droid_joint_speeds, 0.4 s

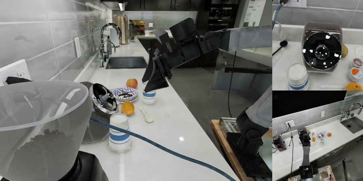R joints -10 71 64 -21 -17 -14, 376 -24 210, 88 14 -45, 20 -98 8, 74. Camera 342 484 420, 13 -90 -42, -99 -14 0

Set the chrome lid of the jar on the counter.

[-0.32, 0.57, -0.41, 1.68, -0.99, -0.19, 0.00]
